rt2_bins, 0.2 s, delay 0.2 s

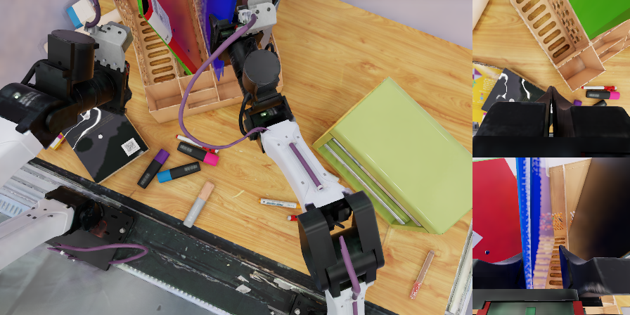R 491 177 194, 72 69 6, 69 -70 -19, 41. L 285 310 131, 61 1 -79, 5 -100 2, 0. Camera 155 1 749, 15 6 -99, 40 -92 0

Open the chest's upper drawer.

0 128 127 129 128 127 128 137 128 128 128 128 128 128 255
